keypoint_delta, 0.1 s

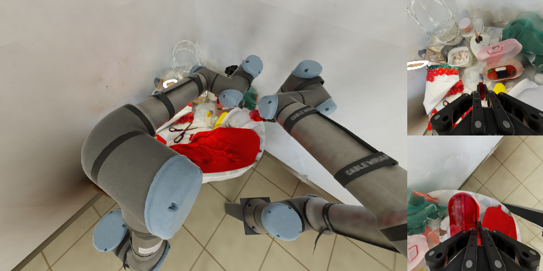R 358 571 399, 1 100 4, 6 4 -100, 5. L 109 558 536, -24 90 36, 95 29 -8, 14. Camera 762, 2 89 46, 100 -3 0

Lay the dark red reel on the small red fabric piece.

R500500500501500495500500505 L492501501486498500514505498
